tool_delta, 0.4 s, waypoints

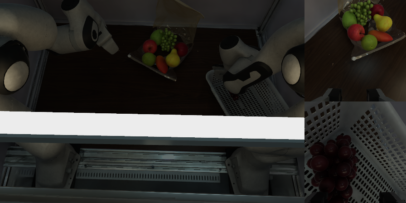R 413 1035 620, 41 91 -6, 83 -40 -37, 55. L -168 914 748, 31 93 21, 57 0 -82, 27. Camera 1150, 2 89 45, 100 -2 0

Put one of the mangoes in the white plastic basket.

R509451393501515465502 L500500500500500500501
